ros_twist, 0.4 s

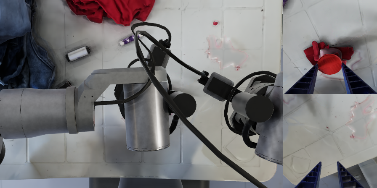R 244 -218 92, 0 0 -100, 89 -45 0, 33. L 246 0 46, 1 0 -100, -34 -94 0, 49. Camera 311 -4 838, -7 1 -100, 1 -100 -1

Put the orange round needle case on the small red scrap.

right_twist: {linear: {x: 0.000, y: 0.000, z: 0.000}, angular: {x: 0.00, y: 0.00, z: 0.00}}
right_gripper: {position: 0.034}
left_twist: {linear: {x: -0.001, y: 0.000, z: -0.004}, angular: {x: 0.00, y: 0.00, z: 0.00}}
left_gripper: {position: 0.036}
